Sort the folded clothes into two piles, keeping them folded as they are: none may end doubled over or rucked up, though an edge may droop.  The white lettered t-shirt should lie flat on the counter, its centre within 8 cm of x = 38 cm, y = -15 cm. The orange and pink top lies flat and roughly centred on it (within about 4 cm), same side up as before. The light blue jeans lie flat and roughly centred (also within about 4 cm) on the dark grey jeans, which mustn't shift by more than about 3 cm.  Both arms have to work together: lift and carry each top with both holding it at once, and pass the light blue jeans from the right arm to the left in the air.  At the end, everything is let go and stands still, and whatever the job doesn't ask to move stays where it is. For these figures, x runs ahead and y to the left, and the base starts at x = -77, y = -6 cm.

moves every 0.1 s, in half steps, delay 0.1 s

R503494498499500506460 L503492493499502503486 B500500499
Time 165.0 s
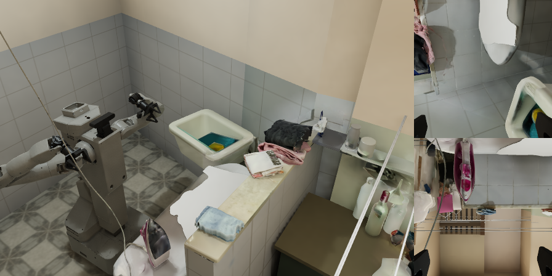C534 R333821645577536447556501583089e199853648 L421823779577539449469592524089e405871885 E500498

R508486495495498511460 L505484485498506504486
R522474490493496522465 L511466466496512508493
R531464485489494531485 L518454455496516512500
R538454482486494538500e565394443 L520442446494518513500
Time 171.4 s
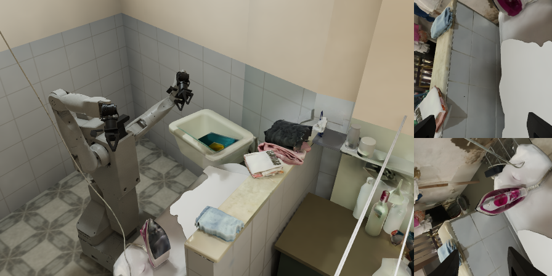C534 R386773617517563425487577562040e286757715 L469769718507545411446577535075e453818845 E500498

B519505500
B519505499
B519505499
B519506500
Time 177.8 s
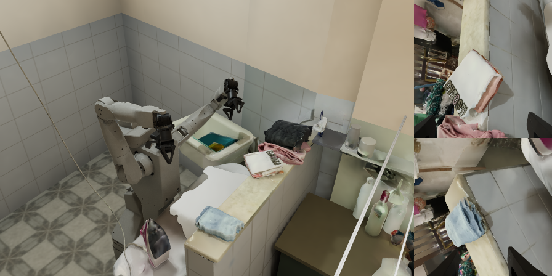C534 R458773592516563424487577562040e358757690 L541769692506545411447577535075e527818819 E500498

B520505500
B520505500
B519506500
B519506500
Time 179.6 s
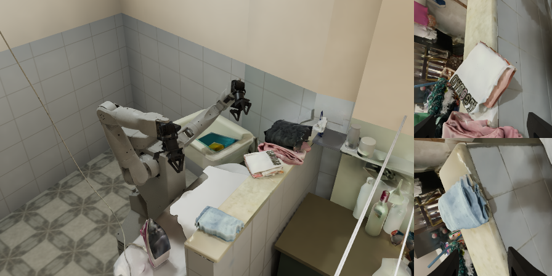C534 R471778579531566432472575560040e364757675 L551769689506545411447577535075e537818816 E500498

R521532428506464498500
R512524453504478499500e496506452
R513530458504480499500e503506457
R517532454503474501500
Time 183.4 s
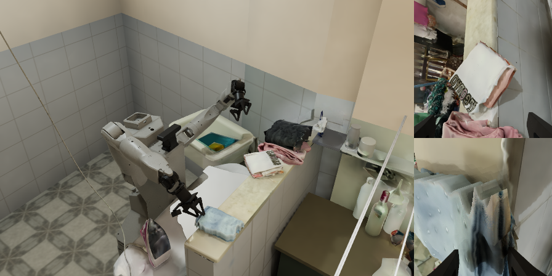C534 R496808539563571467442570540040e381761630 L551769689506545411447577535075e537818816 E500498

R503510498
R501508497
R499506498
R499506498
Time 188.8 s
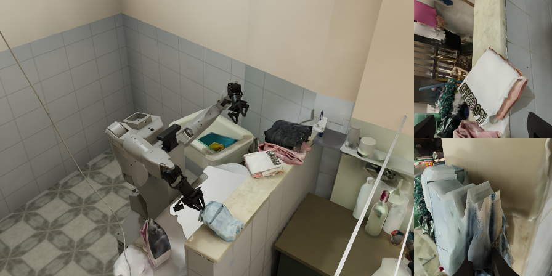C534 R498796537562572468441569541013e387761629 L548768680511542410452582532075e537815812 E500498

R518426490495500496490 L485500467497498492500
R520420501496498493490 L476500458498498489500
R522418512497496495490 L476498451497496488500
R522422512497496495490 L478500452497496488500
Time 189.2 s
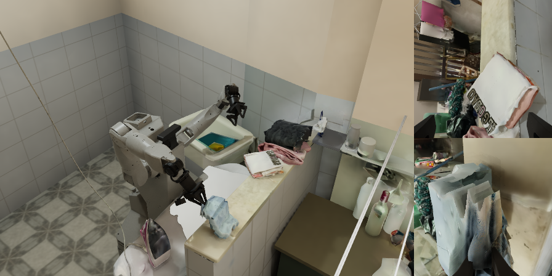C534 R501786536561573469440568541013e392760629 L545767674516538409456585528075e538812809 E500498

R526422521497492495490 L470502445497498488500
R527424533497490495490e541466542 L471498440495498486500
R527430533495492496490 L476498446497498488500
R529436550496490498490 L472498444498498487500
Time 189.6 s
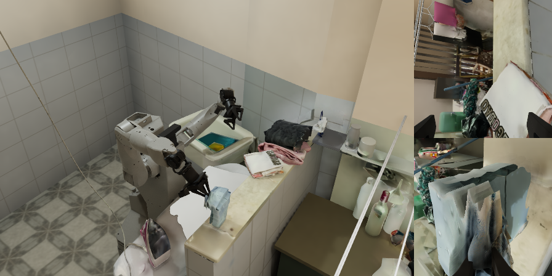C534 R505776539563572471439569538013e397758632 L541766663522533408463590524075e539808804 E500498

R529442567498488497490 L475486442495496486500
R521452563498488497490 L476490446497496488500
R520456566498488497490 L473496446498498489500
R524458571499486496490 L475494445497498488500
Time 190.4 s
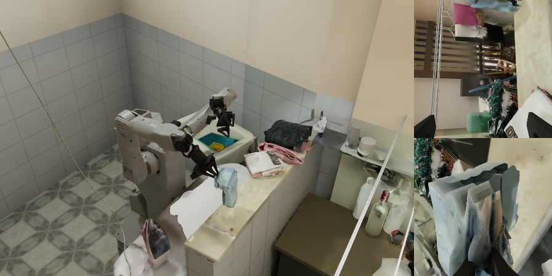C534 R514768562566572481433569528013e397749641 L532763643532521407479597515075e540794790 E500498

R521462570498488494490e480496516 L474498443499498488500
R520460573498488494490e482486517 L475492442495496486500e486454454
R518464570498488494490 L476496444495496486500e483454456
R515468558499490496490 L479498454498496489500
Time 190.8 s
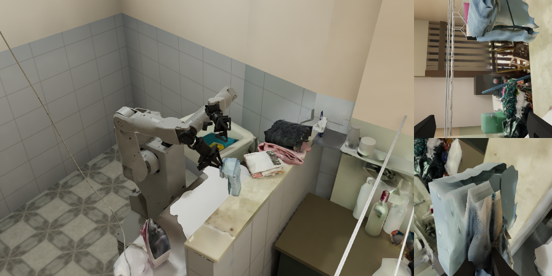C534 R519766577568572488431569522013e395747644 L529763632536515408487599511075e539788782 E500498

R513468547497492495490 L475486464496498491500
R513470544499492496490 L481486469497498492500
R510472537499494496490 L488490475498498494500
R506474527499496496490 L491492480
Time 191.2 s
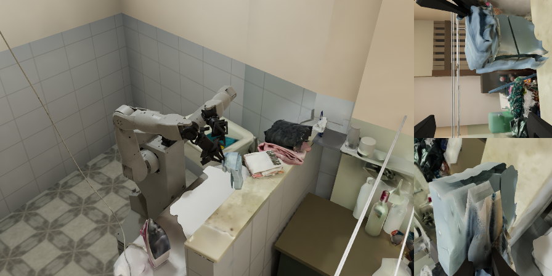C534 R522765585569572491430569518013e395746646 L525763625538512408493599510075e538783775 E500498

R503474519 L494494485498500497500e483478492
R501474516499496496490 L497494488498500497500e483478497
R502474518499496496490 L495492489499498496500
R503474519 L489486488
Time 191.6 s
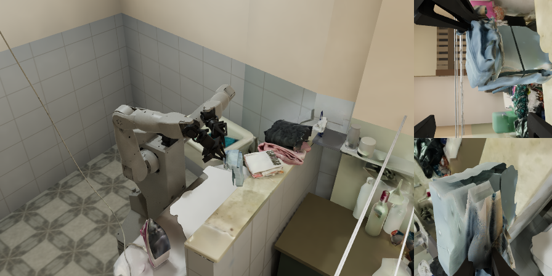C534 R523764588569572492429569516013e394746646 L524763622539510408495599509075e536780773 E500498

R503474519499496496490 L491492487499500496500
R502474518 L493494490
R500474510 L499492496
R498476504 L502492499e489488502
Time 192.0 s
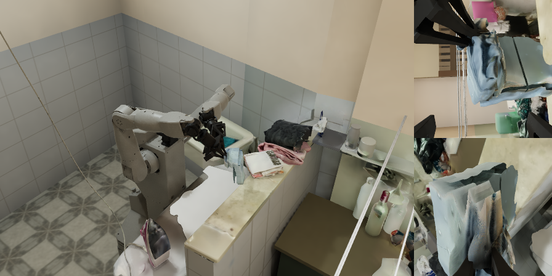C534 R524764591569572494429569515013e394746646 L523763620539509408497600509075e535779771 E500498

R498476504 L500492500e489488505
R498476504 L497494499
R499480503 L497494499
R501484502
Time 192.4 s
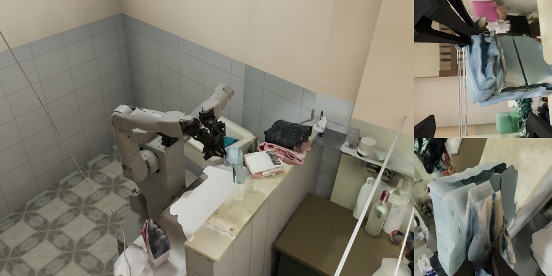C534 R524762591570571494430570514013e393746646 L523762620539509408497600509075e534778772 E500498

R501490502 L500496500
R501492502
R501492502
R500494500
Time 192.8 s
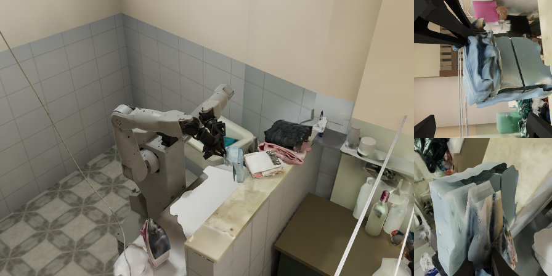C534 R524761592571571494431571514013e393746646 L523762620539509408497600508075e534778772 E500498

R500496500
hold
R500496500 L500496500
R500496500 L500496500
L500496500
L500496500
L500496500
L500496500
R500496500 L500496500
L500496500
R500496500
hold
R500496500
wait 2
L507498486
L514500471
L520504455498498501500
L523512448
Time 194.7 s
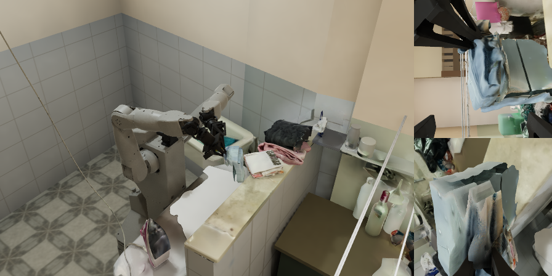C534 R524761592571570494431571514013e393746646 L523760618539508408498600507075e533777770 E500498

L521514452
L516510470e493488478
L512502478e491486487
L511500481
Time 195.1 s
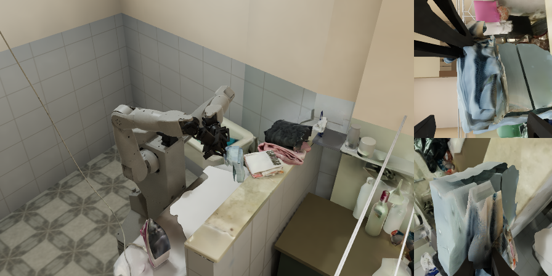C534 R524761592571570494431571514013e393746646 L528764609540509409496600508075e534777763 E500498

L505492479
L505498482
L506500484
L505500489
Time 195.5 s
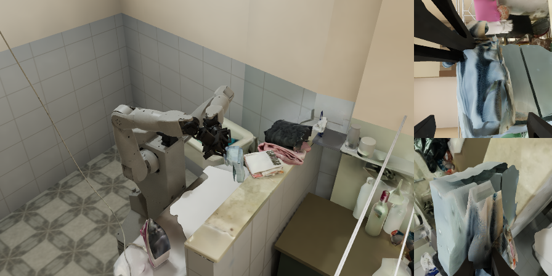C534 R524761592571570494431571514013e393746646 L529763606540508409497600507075e533776760 E500498

L505500489
L505500487e493488493
L507500486e490488492
L504502492
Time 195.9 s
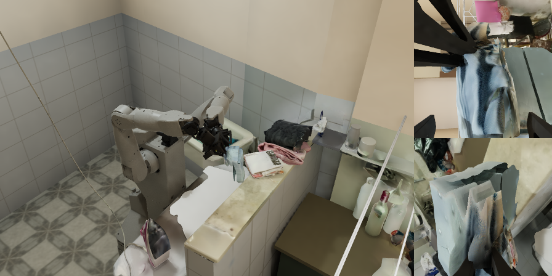C534 R524761592571570494431571514013e393746646 L530764604540508409496600507075e533776758 E500498

L499496498
L498494501
L500494500
L500496500
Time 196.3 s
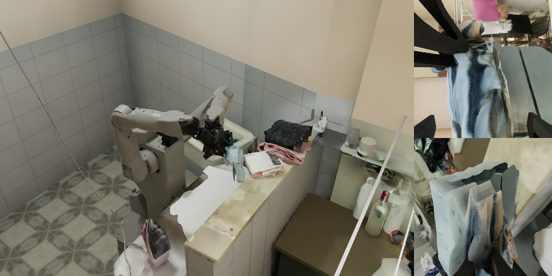C534 R524761592571570494431571514013e393746646 L531764603540509409497600508075e532775758 E500498

L500496500
L498496501
L501496502
L500496500
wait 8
L500496500
hold
hold
hold
hold
hold
hold
hold
L501496502500500500460
L500496500500500500460
L500496500500500500460
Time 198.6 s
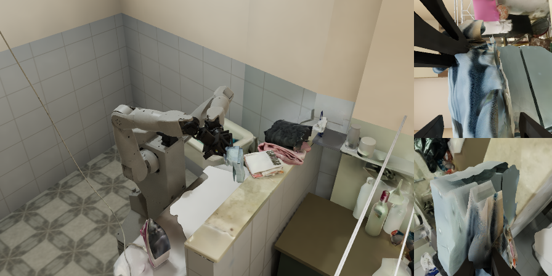C534 R524761592571570494431571514013e393746646 L531764603540508409497600508062e532775758 E500498

L500498500500500500460
L501502502500500500471
R500496500 L500500500500500500472
L500496500500500500472
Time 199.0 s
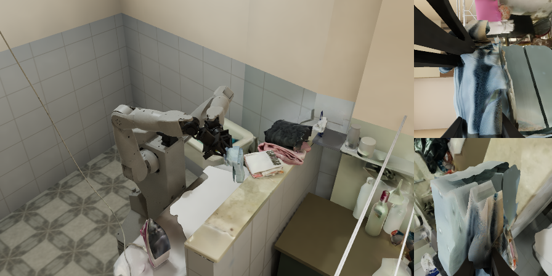C534 R524761591571570493431571514013e393746646 L530763603540507409497600507028e532775758 E500498

L500498500500500500472
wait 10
L500496500
L500496500
L500496500
hold
L500496500
L500496500
L500496500
hold
hold
hold
hold
hold
hold
hold
hold
R500496500500500500530
R500496500500500500530
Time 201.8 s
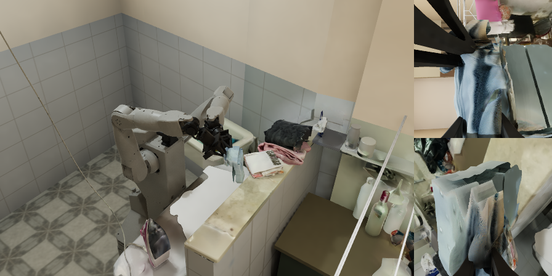C534 R524761591571570493431571514015e393746647 L530763603540507409497600507027e532775758 E500498

R496496501500500500524 L500496500500500500474
R491504497499500506506 L498482501495500496476
R476494492 L501470504495500496476
R463482489 L502476506496500498476
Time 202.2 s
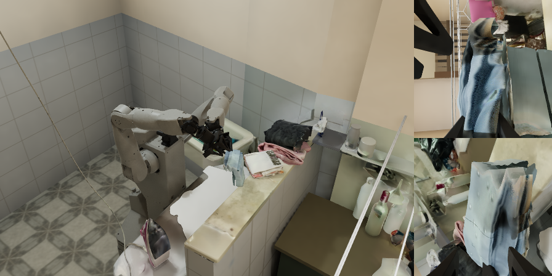C534 R524758592573568494433573514041e391745647 L531767602539510409496600509024e533775758 E500498

R451470488504504502500 L512476514
R445466486506508498500e454480507 L523476520e501478526
R456484496511514495500 L542472537500502500490e503492544
R469502504517518493500 L554466548
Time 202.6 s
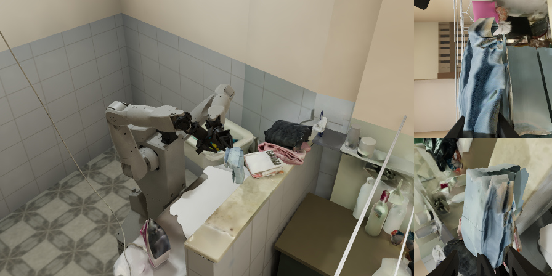C534 R517752591574567494435574515041e386742648 L531764604539509408497600508024e533772760 E500498

R483512507514514495500 L548468542497502499490
R486520505515514497500 L554468543
R486518505517518493500 L552472545500504500490
R486520505515518494500 L549474544
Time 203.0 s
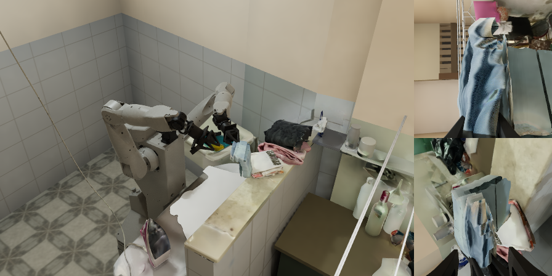C534 R513752593578562492443576532041e379742651 L540760612536510407497600509024e535774769 E500498

R484516508514518493500 L558466550497502502490
R484516508516520492500e466500506 L559466552
R484520508515516494500e468502500 L553472546498502501490
R484518508517514493500 L557470548498502501490
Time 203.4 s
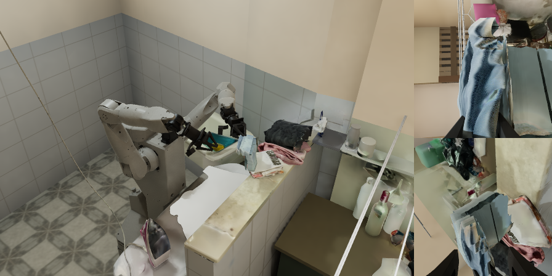C534 R511753594582556488455576547041e374742654 L549756620533510406497600509024e536777777 E500498

R486516507519518492500 L555470550498504501490
R487518509515516494500 L552470545e514522532
R486518507515518494500 L556470547498502501490e514524532
R486520507517520493500e471502503 L554472548498506501490
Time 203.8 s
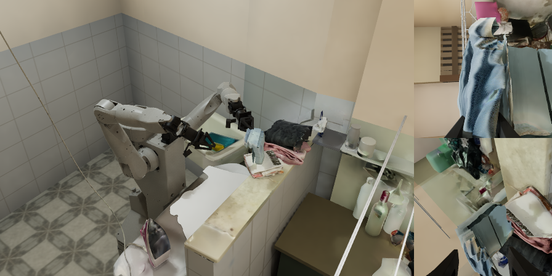C534 R509754596585550485467573560041e368743656 L559752629531510405498600509024e538781784 E500498

R486520507515516494500e471502500 L552476545
R486518512516514492500 L556472547498502501490
R487518509518518490500 L556472547
R487520509515516494500 L549476544498502501490
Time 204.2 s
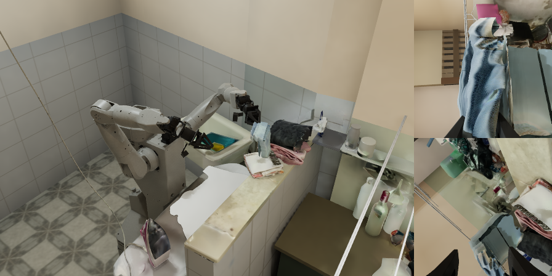C534 R508755598587545481479569569041e364744657 L566748636527510404498600510024e539785788 E500498

R487518509515516494500 L554474548497502502490
R487518509517518493500 L555474550499504503490
R486520512515516494500 L552476545499504503490
R489518512515514494500 L555476545
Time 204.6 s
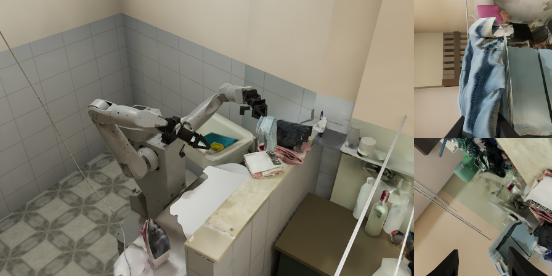C534 R505756599588540474496560580041e359745660 L577743645524510403499599510024e540788792 E500498

R488518511519516492500 L555478545498504501490
R491518511517514493500 L551482540
R491518511515512494500 L558490543498504504490
R491516511516512492500 L561496543499506503490
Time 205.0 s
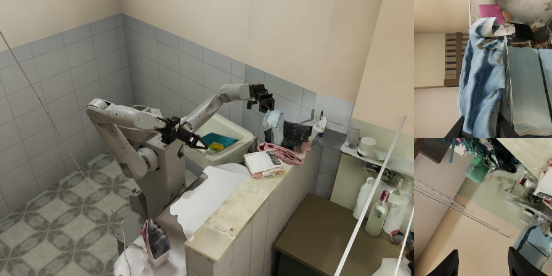C534 R503757601588537470508551586041e357746663 L585740652522509403499600510024e540789794 E500498

R492518510516510492500 L560498542
R493518512519508492500e483502497 L564500544498502504490
R492516510520510491500 L561502543499504503490
R492516510520508491500 L561502541499506503490
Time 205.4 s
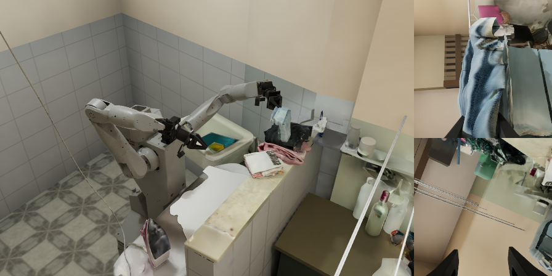C534 R501758603588532466521537590041e354747665 L597740661518510402500599510024e542793795 E500498

R491516508518508490500 L564504541
R493516507519508489500 L564504541498504504490
R494516509519508489500 L560504539498506504490
R494512509518508490500 L562502542498506504490
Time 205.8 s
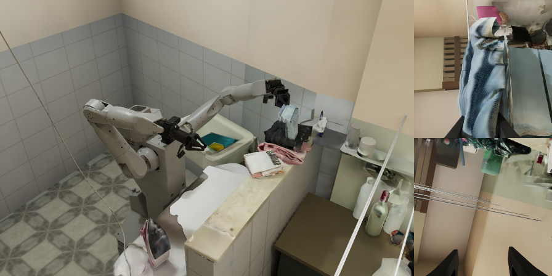C534 R500760604589529464530522593041e351748666 L609741670515510402500599511024e544795794 E500498

R495512511518508490500 L561502541
R495514511517508489500 L556500537498504501490
R495514511518508488500e488500496 L553498532497508502490
R494516509519508489500e487502495 L553498532497508502490
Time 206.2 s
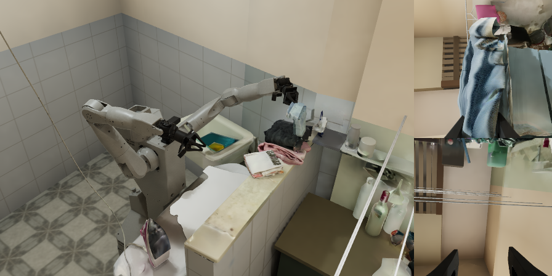C534 R499760605589525462537509592041e349749667 L620743678513511402500599511024e545797792 E500498

R495512511519506489500 L555498531498506501490e510490464
R496512508516506492500 L548498528e507488464
R497510509513504494500 L539496522498504501490
R497510507508504494500 L530498516
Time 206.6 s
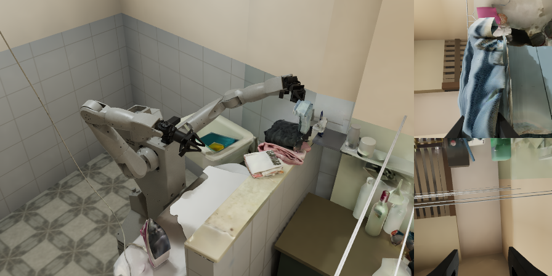C534 R497761606588523459543493590041e347750667 L631744685510510401500600510024e547797786 E500498

R499510506507504496500 L527500511
R500512507506502498500 L519500507499504503490
R501510504506500498500 L511496502
R499508503 L510494500
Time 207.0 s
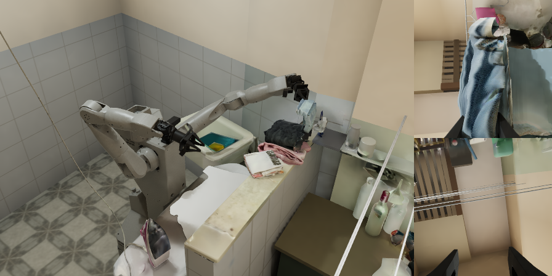C534 R497762607588521457546486588041e346751668 L637745690508511401500599511024e549798781 E500498

R499508503504500499500 L509496499
R499508503504502499500 L508494502
R501508504504502499500 L507494503
R502508506 L506492501
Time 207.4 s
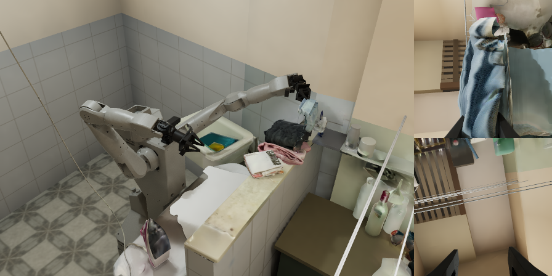C534 R496762607588520456547481586041e346751668 L640745691508511401500599511024e550798776 E500498

R502508503 L501492497
R501508502 L496492493
R501508502 L492490491
R503506501 L493490493
